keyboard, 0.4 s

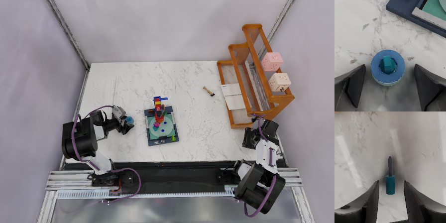R 415 931 336, 10 88 46, 98 0 -21, 34. L -231 935 477, 72 36 60, 64 0 -77, 69. Camera 953, -1 87 50, 100 1 0

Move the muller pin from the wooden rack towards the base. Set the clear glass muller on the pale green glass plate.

R> k1 x34 L> r1 x40
